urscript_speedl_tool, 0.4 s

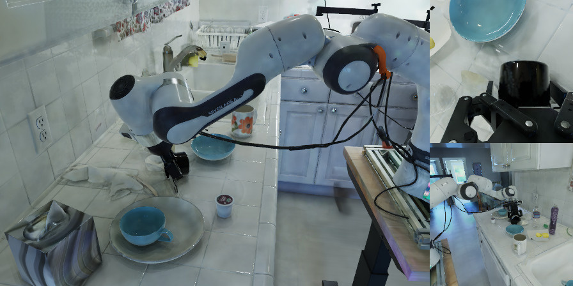R -115 554 868, 26 87 42, 37 32 -87, 88. Camera 583, 0 48 88, 100 0 0

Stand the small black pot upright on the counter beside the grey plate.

speedl(in_tool([0.005, 0.000, -0.004, -0.02, 0.00, 0.04]), a=5)
rq_move(1)
